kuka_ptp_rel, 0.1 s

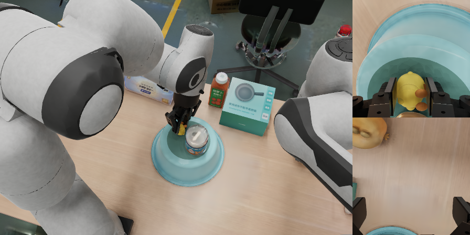R joints 27 -45 -17 -162 -20 116 62, 304 -218 271, 1 -9 -100, -99 -12 0, 85. L joints -30 3 8 -144 -5 129 -122, 353 98 120, -30 6 -95, 81 -51 -28, 28. Camera -109 -14 968, 49 13 -86, 26 -97 0

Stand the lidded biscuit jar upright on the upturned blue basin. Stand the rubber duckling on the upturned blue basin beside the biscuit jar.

R: GRIP(84.9)
L: PTP_REL {A1 0.10, A2 -0.04, A3 -0.14, A4 -0.01, A5 0.00, A6 0.02, A7 -0.09}
L: GRIP(0.0)
